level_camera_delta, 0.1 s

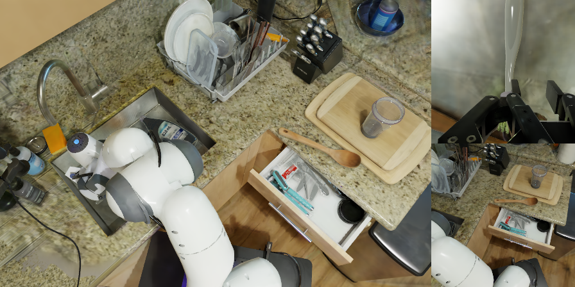R -427 1179 449, -3 100 9, -83 -7 56, 37. Camera 1081, 0 90 44, 100 0 0

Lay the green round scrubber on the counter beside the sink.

R517509490501500499499
